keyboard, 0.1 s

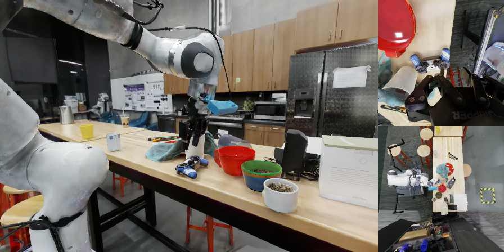R -1 162 608, -22 96 15, -61 -2 -79, 50. Camera 288, -1 16 99, 100 4 0

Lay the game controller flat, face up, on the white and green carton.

> x1
